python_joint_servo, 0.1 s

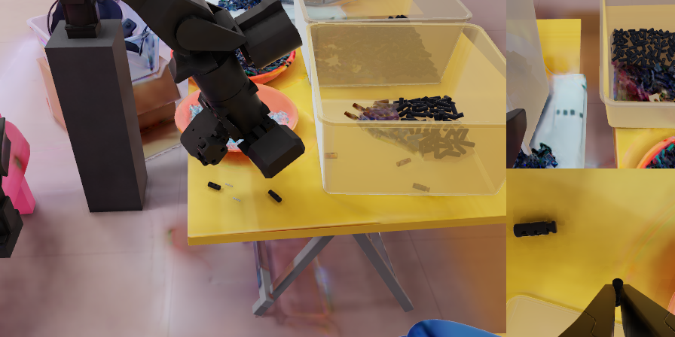R joints 13 97 55 -23 -6 168, 362 -207 47, 38 19 -90, -44 90 1, 2. L joints 0 68 74 -44 -1 0, 349 316 304, 79 2 -62, 2 -100 -1, 86. Camera 308 -787 499, 4 77 -64, 100 -6 0
right.servo_j([0.233, 1.693, 0.957, -0.401, -0.101, 2.938])
right.gripper.move(0.002)
left.servo_j([0.008, 1.194, 1.299, -0.772, -0.014, 0.007])
left.gripper.move(0.086)

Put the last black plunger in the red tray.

right.servo_j([0.364, 1.646, 0.971, -0.471, -0.046, 3.010])
right.gripper.move(0.000)
